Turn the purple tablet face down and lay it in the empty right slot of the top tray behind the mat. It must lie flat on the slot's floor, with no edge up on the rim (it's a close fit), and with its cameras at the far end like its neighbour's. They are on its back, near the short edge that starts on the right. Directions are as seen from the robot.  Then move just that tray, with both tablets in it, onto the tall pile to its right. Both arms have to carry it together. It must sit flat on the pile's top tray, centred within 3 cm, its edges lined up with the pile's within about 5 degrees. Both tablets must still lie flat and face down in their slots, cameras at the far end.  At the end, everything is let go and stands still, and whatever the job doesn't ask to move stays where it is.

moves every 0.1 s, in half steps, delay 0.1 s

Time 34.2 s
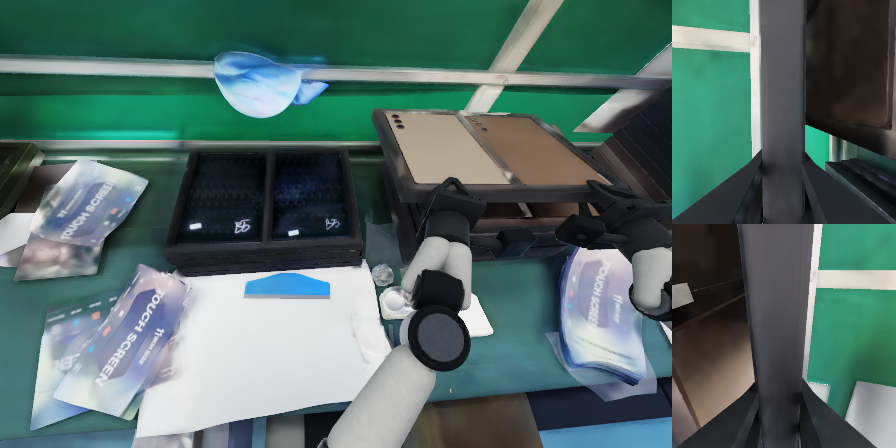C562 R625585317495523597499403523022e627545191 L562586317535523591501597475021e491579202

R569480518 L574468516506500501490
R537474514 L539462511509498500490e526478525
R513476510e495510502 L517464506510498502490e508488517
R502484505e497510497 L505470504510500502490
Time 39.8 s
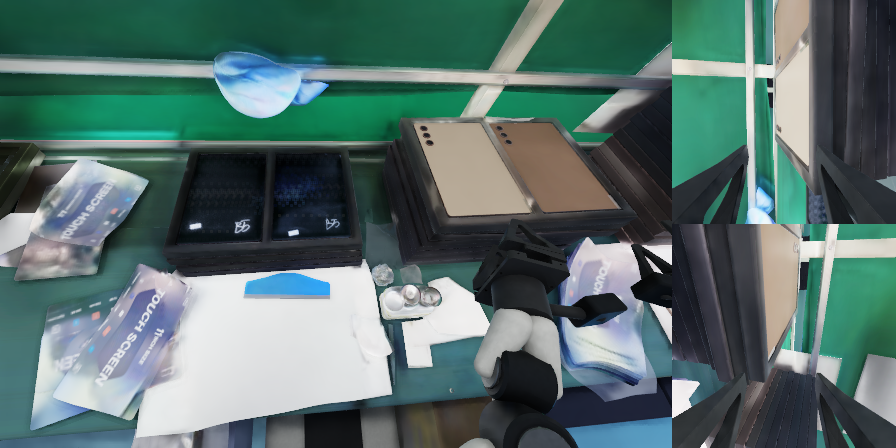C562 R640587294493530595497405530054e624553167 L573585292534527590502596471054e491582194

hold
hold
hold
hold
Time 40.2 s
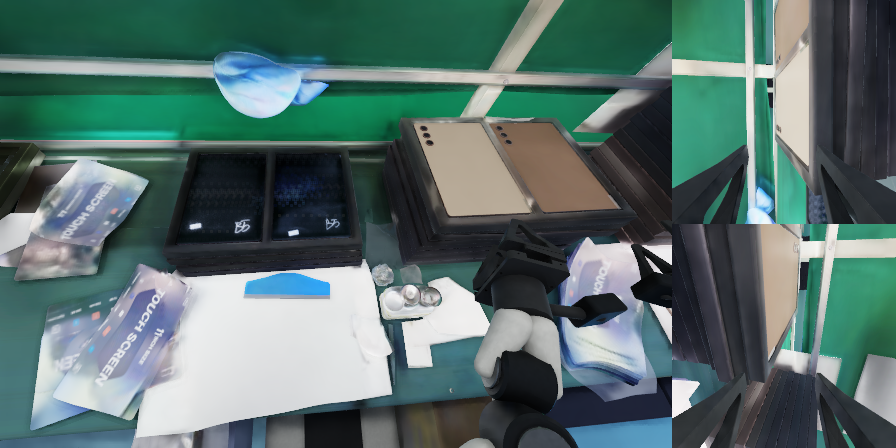C562 R640587294493530595497405530054e624553167 L573585292534527590502596471054e491582194

done
